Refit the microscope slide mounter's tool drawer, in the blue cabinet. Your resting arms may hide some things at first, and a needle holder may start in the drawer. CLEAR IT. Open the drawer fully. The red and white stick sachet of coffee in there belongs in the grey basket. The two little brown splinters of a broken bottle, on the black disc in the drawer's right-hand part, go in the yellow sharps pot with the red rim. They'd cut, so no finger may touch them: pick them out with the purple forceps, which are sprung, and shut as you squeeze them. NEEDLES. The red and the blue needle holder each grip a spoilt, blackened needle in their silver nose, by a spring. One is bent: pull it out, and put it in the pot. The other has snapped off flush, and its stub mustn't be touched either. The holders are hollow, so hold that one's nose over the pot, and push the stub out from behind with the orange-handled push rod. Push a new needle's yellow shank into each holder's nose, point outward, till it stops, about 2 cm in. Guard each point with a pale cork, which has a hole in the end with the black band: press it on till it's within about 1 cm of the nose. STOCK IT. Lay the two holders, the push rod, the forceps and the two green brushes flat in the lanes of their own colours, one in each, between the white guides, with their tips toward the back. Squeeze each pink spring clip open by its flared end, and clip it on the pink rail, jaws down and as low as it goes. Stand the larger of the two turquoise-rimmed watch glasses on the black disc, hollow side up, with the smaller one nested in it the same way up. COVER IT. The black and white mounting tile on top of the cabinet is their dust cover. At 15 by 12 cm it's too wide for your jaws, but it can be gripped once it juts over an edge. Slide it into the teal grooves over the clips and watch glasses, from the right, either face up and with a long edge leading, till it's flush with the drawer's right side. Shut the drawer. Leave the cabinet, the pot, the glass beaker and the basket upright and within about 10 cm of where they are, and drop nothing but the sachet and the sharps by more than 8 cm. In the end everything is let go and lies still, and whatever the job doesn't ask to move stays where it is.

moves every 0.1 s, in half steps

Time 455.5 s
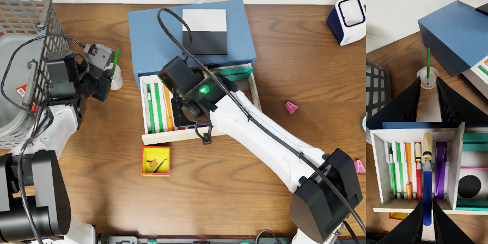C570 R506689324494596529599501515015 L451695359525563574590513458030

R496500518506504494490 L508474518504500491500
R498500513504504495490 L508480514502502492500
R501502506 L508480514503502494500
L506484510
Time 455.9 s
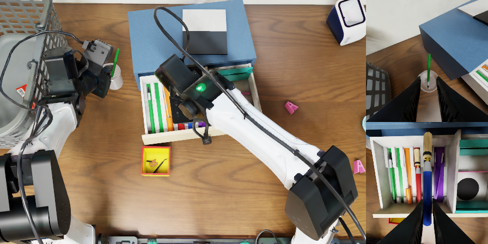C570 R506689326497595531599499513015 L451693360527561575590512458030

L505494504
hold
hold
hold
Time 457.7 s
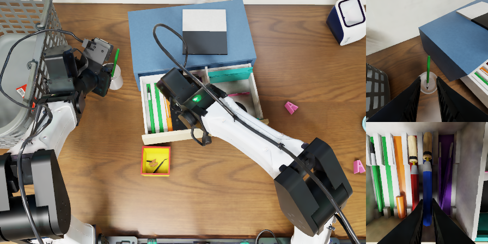C570 R506702327497595532599499513015 L452692361528561574590510458030

R505512493497500499514
R503506496499500498508
R501502497499500498505
hold
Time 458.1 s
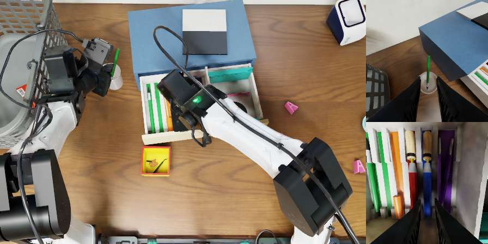C570 R506703326497595531599499513023 L452692361528561574590510458030

hold
hold
hold
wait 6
R499468503 L507514521
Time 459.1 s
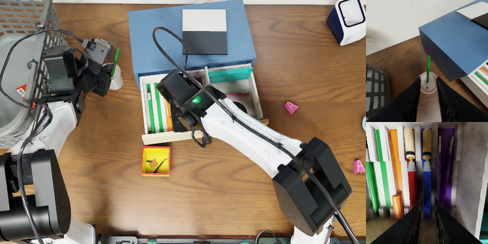C570 R507703326498595530599498513023 L452693361528561574590510458030

R499438503 L516528544
R508402514503502505540 L517538550
R518376524506504506540 L523536545
R572398538506510506540 L517522534
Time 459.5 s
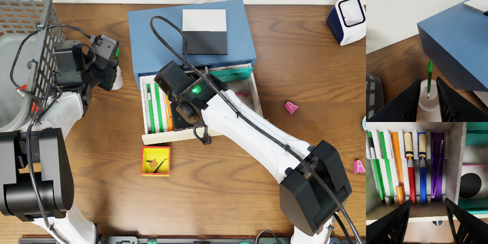C570 R509693325503596526599494513067 L454699368528562573590510457030

R618424555506518506526 L512512530
R658450549499522503514 L509508525
R668468530494520501500 L511510524
R663478505490516503500 L510508517
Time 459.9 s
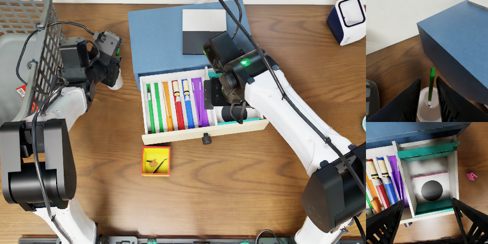C570 R535688333509597524600492496086 L455701371528562574590511458030

R662480490490516503500 L508504509
R659480482490516506500 L506498503
R659484482491518508500 L506496503
R658492487491518509500 L505496502
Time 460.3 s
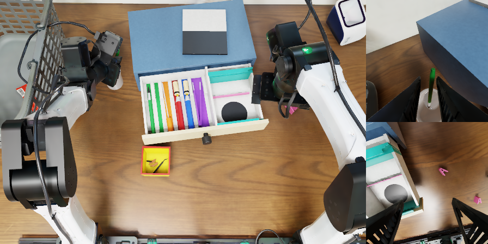C570 R564687333513598514598490482086 L455702372527562574590510458030

R657500490491518509500 L505496502
R655508498492516511500 L505496502502500499470
R653518506492516511500 L505496502502500499470
R649528517493514513500 L505496502502500499492
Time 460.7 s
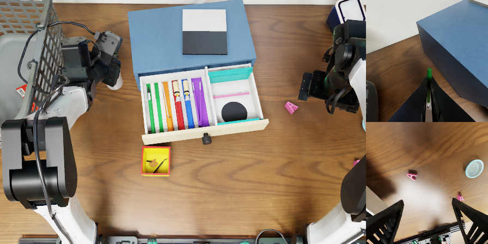C570 R592690332513599506594490467086 L455702372527562574590510458007

R649532520493514513500 L505496502502500499494
R650534510496514514500 L504498500502500499494
R651538500499514514500 L502500499500498500494
R646538482502514515500
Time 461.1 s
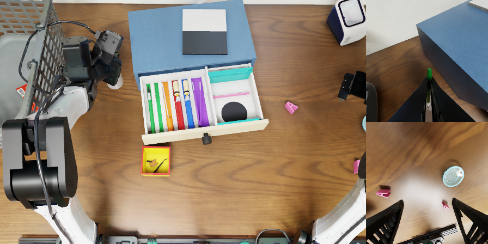C570 R619698332508600498589492455086 L455701372527561575590511458007

R639538475503512514500 L501502497
R610530475505508513500
R585524480506506510500
R544508493507500508500
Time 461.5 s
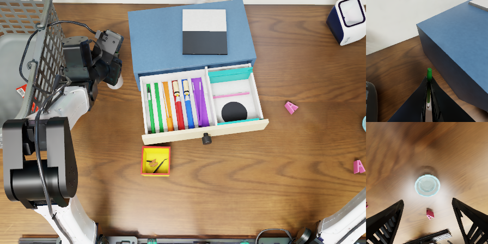C570 R638705326504600496585494448086 L455701372527561575590511459007

R520498503508498507500
R505492509508496507500
R502492508507498505500
R504494507507500505500
